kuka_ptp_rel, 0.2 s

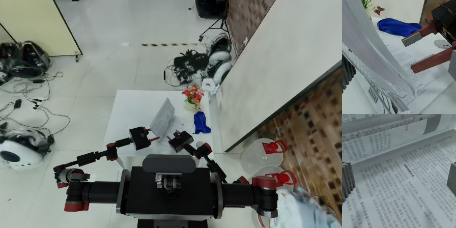R joints 117 -90 -128 -90 11 52 4, 449 1 72, 71 50 -51, 59 -80 4, 70. L joints -104 -47 157 -108 26 -2 -60, 422 117 140, 43 -87 -25, -89 -46 6, 70. Camera -123 -14 1216, 55 2 -84, 2 -100 -1

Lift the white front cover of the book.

R: PTP_REL {A1 1.14, A2 -0.58, A3 0.39, A4 -1.22, A5 0.01, A6 2.75, A7 -0.66}
L: PTP_REL {A1 -0.33, A2 0.15, A3 0.35, A4 -0.12, A5 -0.04, A6 -0.14, A7 -0.10}
